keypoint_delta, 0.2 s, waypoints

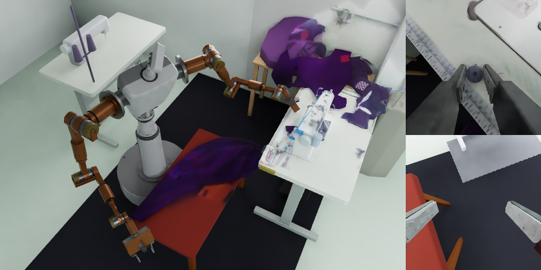R -321 1949 776, 32 85 -42, -79 -1 -62, 84. L 641 1735 1737, 52 84 18, 32 1 -95, 19. Base. Head 50 49. Camera 1763, 0 76 65, 100 0 0

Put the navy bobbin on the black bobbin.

R500500500 L500500500498500504501500496 B500500500 E499500
